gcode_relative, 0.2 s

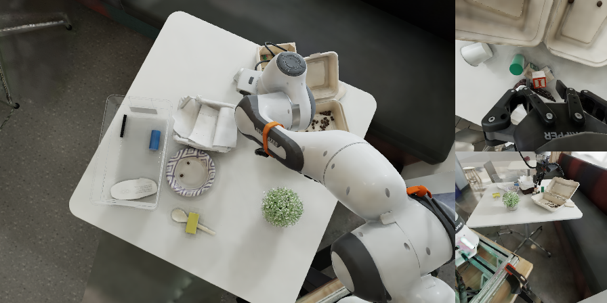R 665 -28 87, 1 21 -98, -100 7 0, 57. Camera 419 194 1244, 16 -9 -98, -48 -88 0

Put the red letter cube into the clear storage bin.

G91 G1 X-0.2 Y2.5 Z-10.5 A0.0 B0.0 C0.0 S57.1
